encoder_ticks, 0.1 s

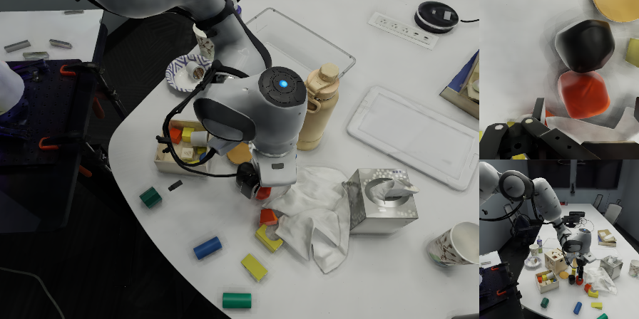R joints -14 54 -3 -98 6 152 21, 612 -190 66, 0 0 -100, 68 73 0, 88. Camera 538 -476 745, 2 45 -89, 100 -5 0
1890,2666,2009,933,2117,3780,2285,88

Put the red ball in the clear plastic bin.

1889,2719,2011,977,2117,3789,2286,88
